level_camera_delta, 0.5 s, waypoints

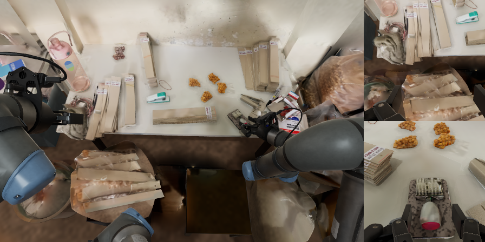R 313 913 519, -43 56 71, 85 0 52, 53. L -323 527 306, -1 88 48, 100 3 -3, 88. Camera 958, 1 87 49, 100 -1 0

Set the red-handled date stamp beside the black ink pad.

R499509501500500500454
